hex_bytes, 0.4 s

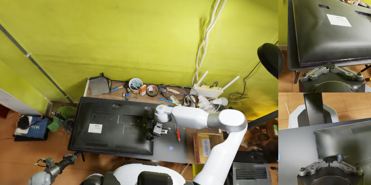R 89 1212 202, -20 92 -34, -95 -11 28, 0. L -376 1240 132, 48 65 59, 88 -36 -32, 0. Camera 1252, 1 91 42, 100 -1 0

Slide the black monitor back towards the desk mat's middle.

7D98087DF800800800FFF7A081B7BE7EB819812FFF
